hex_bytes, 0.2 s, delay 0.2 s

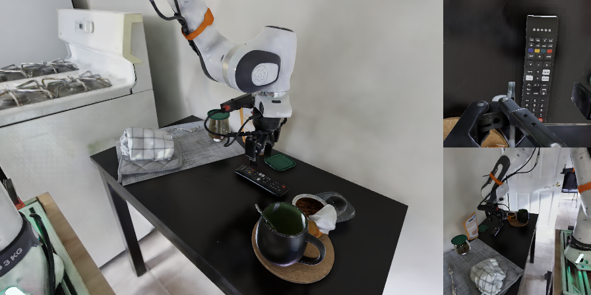R 119 394 562, -2 100 -1, 67 2 74, 63. Camera 480, 1 53 85, 100 -1 0

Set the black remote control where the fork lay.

7FE8057FD8088087FE3E5
